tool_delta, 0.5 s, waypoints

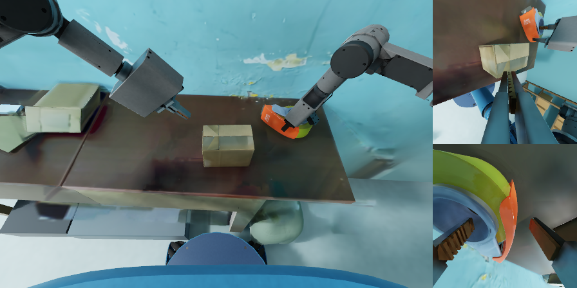R 246 480 398, -15 98 14, -69 -1 -73, 67. L -77 348 313, 64 77 0, 77 -64 -2, 0. Base. Head 0 57. Camera 546, 0 84 54, 100 0 0

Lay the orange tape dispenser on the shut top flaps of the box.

R505500521500500500501 L500500500500500500500 B500500500 E500501
